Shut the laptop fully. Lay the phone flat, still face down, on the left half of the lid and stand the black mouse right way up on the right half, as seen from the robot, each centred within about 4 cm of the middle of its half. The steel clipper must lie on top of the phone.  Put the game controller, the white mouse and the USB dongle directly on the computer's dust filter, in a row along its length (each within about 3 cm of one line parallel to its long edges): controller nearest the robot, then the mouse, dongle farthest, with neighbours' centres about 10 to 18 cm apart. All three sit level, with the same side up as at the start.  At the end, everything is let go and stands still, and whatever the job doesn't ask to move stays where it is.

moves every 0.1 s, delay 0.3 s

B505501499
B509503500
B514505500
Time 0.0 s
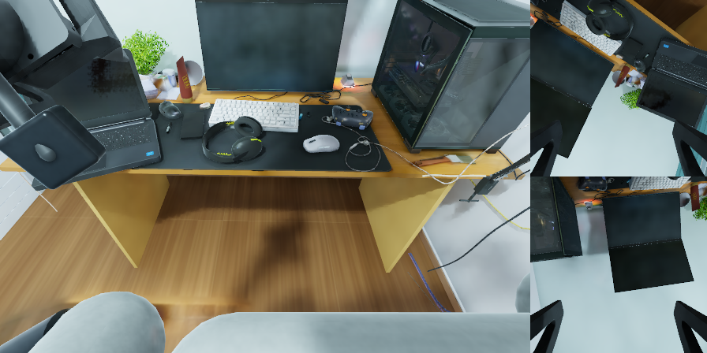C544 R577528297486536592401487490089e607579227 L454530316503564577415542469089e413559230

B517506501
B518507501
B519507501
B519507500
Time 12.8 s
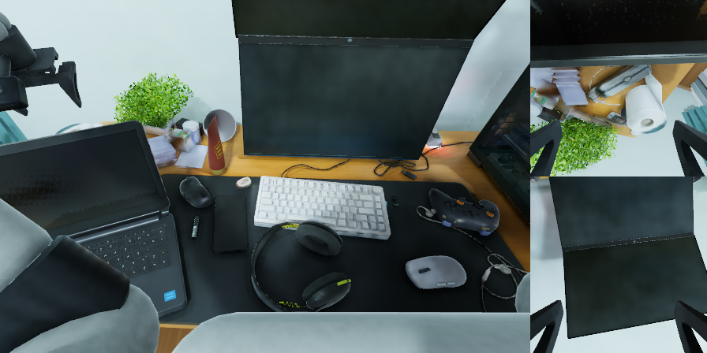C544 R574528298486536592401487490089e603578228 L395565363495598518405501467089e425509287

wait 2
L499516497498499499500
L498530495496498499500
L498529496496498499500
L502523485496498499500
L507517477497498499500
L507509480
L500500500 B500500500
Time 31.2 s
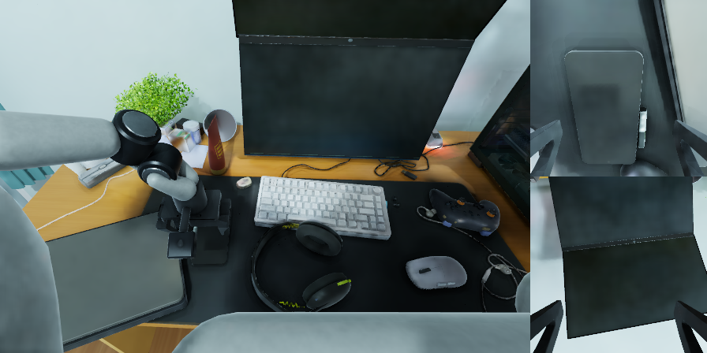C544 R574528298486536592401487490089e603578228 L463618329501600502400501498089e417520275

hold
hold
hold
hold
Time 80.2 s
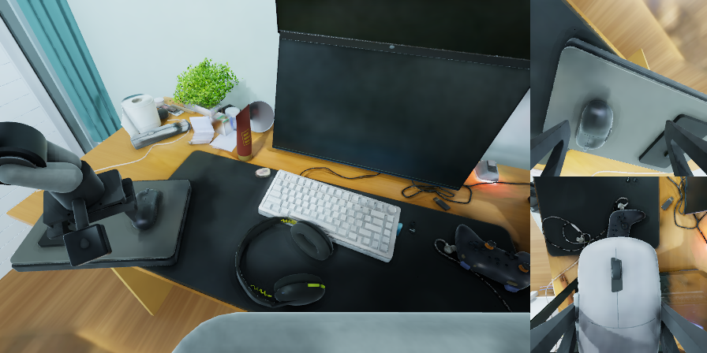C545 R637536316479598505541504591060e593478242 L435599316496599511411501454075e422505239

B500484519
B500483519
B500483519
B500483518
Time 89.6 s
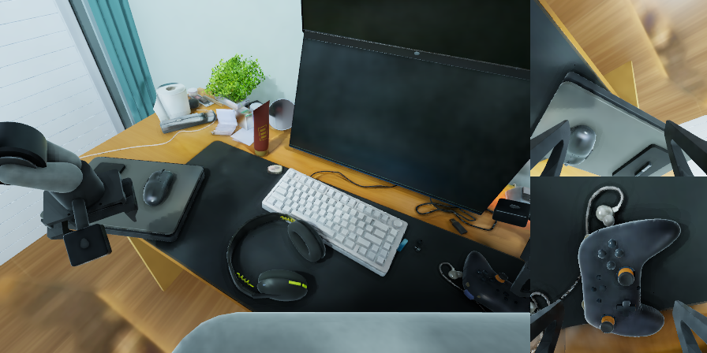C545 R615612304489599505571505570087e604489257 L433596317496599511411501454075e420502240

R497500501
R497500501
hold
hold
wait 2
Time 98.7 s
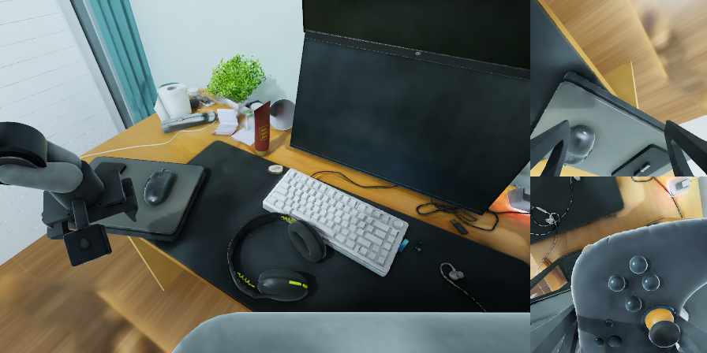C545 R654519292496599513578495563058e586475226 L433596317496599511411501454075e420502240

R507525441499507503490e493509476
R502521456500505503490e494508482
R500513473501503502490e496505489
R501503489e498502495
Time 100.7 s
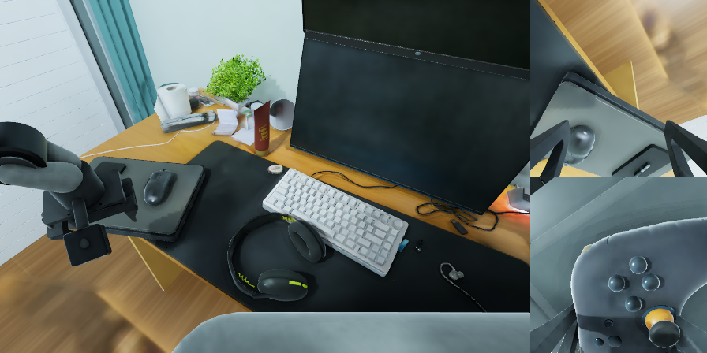C545 R662535253491599511587502549058e582480211 L433596317496599511411501454075e420502240

R498502504500499500521
R498502503
R498502503
R498502503
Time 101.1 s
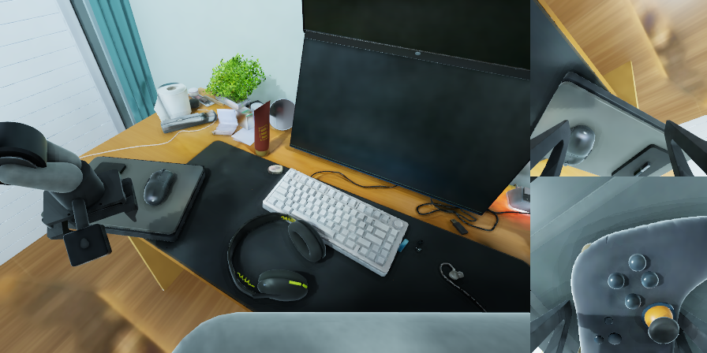C545 R662537253492599511587502549077e582480211 L433596317496599511411501454075e420502240

R498502503
R498486502
R499469501
R500459502500498497500e493492506
R502461500499497493500e489491505
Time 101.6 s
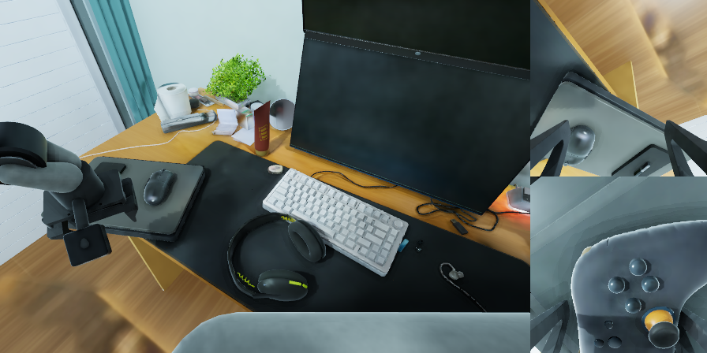C545 R662536254492599511587502549079e582480211 L433596317496599511411501454075e420502240

R500473503498494488500
R501483505499492484500
R501489506499491482500
R502487506499491482500
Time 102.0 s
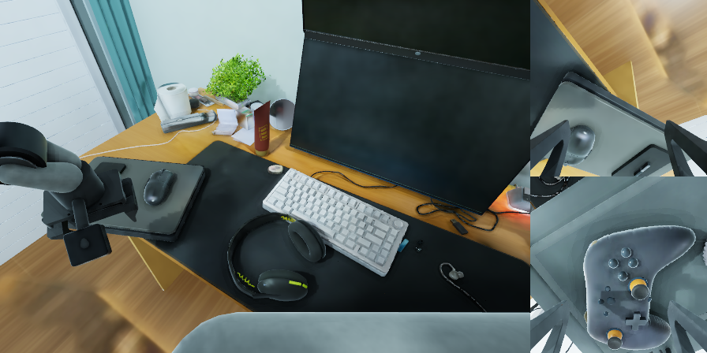C545 R662522255499599511585495553079e579478212 L433596317496599511411501454075e420502240

R501489503500494489460
R500494499500498496460e502508487
R501497498500500499467e505508490
R499499501500500501488
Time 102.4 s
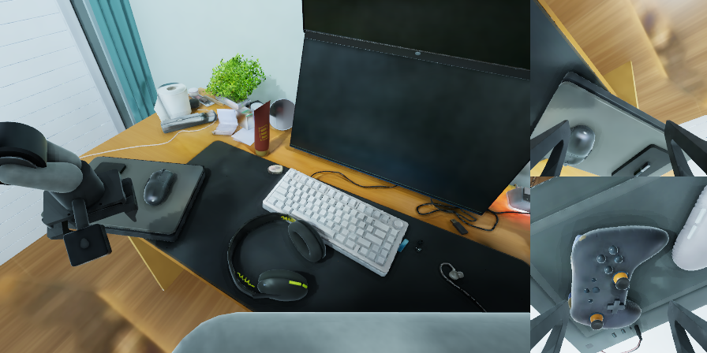C545 R662518258520597510575478562072e573477208 L433596317496599511411501454075e420502240

R499501502
hold
hold
hold
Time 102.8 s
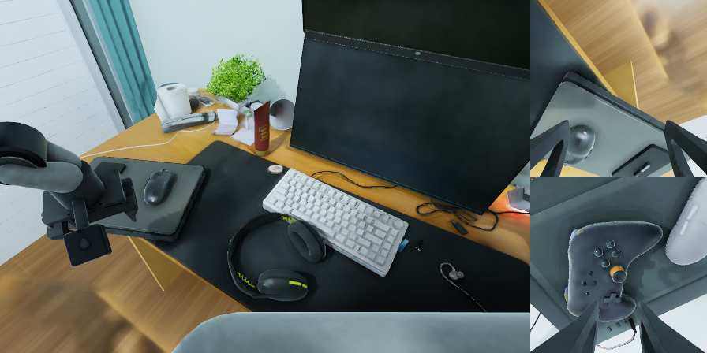C545 R663516257523597512574475563032e573479205 L433596317496599511411501454075e420502240

hold
hold
hold
hold
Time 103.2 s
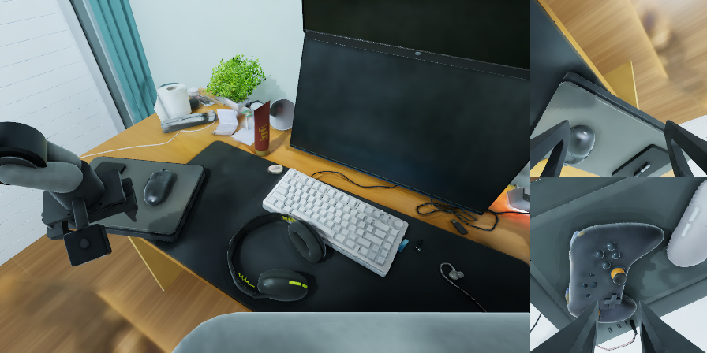C545 R662517258522597511574476563032e574479206 L433596317496599511411501454075e420502240

R501499503499498497500e499499501
R506499513495491491500e500497506
R510499528489482483500e502493512
R509502546485472479500e504490519
R502508560482463478500e505489524
R491517568480456480500e506489527
R476531572478451485500e506490529
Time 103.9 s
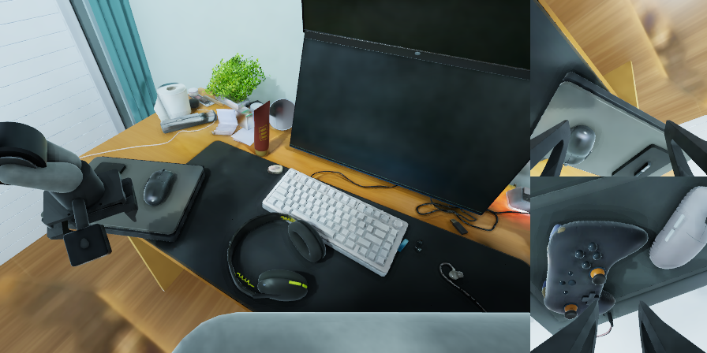C545 R665516265536593506558473576032e574477209 L433596317496599511411501454075e420502240

R463543566477450491500e507491531
R454553553477452498500e507493530
R450556536478457503500e507495528
R453551519479465506500e506497524
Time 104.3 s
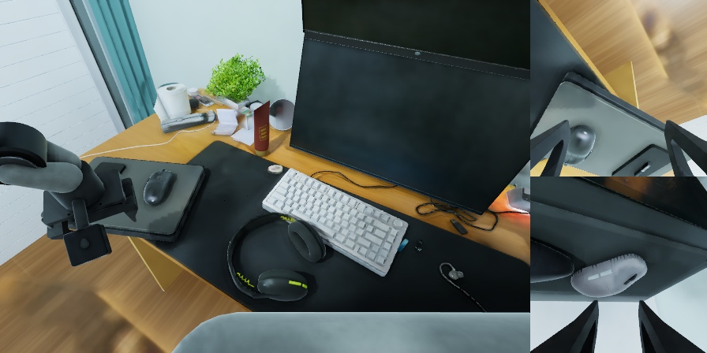C545 R660522291556582510495491599032e576473219 L433596317496599511411501454075e420502240

R462540508483474507500e504498518
R477525502490484505500e503499511
R489512499496493503500e501500504
R494504499499498501500
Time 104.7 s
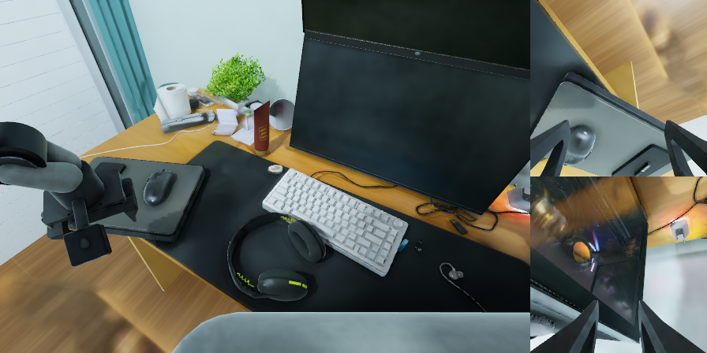C545 R643542305547587514443517580032e579471229 L433596317496599511411501454075e420502240

R496501500
R497501500
R498500500
R498500500
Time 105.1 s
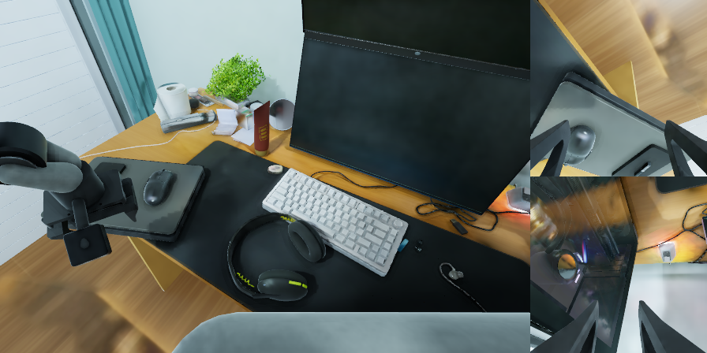C545 R639547305543589513435520574032e579470232 L433596317496599511411501454075e420502240

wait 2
R500503503499498500500e502501503
R503509510498495499500e508502510
R507520521497490498500e516505520
R507534533496484498500e525509531
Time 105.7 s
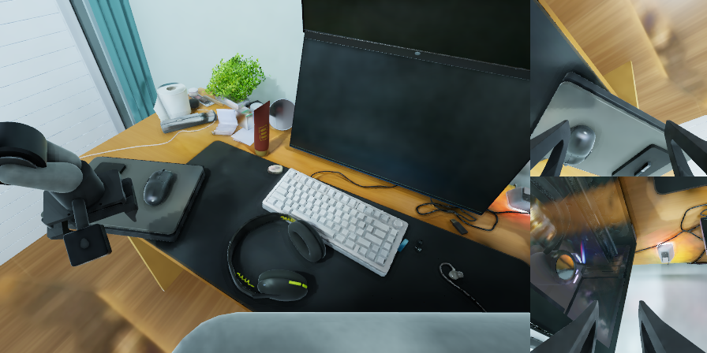C545 R638547305543589513435520573032e580471233 L433596317496599511411501454075e420502240

R507544542496480498500e532515538
R503554546496477500500e536522542
R496565548496474503500e539530543
R488573546497472505500e540537542
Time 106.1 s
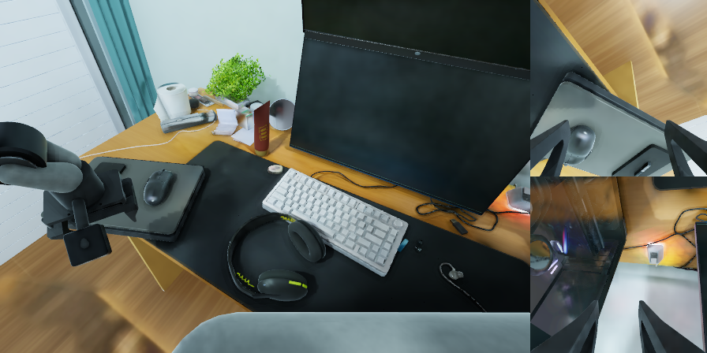C545 R640555315543589517424526559032e586473241 L433596317496599511411501454075e420502240

R480579540498472508500e539543538
R474580531498473510500e536548532
R470576522499474511500e533550525
R468570512500477512500e529550518
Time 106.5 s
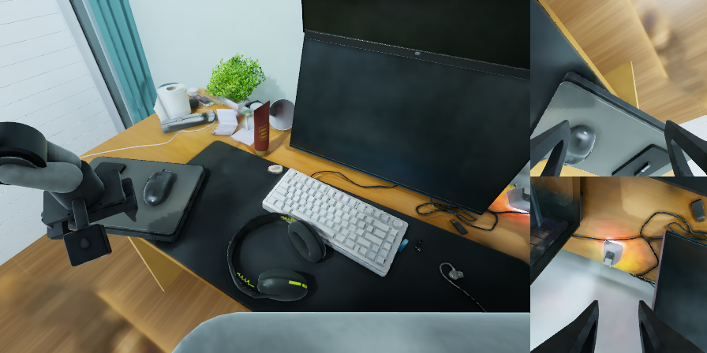C545 R637579334532590529406525525032e600484256 L433596317496599511411501454075e420502240

R470561505500480511500e523546512
R475549501500484510500e518540508
R482536499500489508500e513531504
R491522498500494505500e508520501
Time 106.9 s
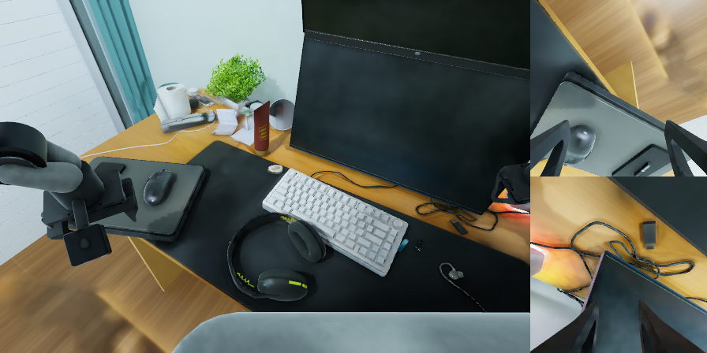C545 R624606343506593535401511489032e612502266 L433596317496599511411501454075e420502240

R498510499e503509500
R501501502
R502499503
R502499502
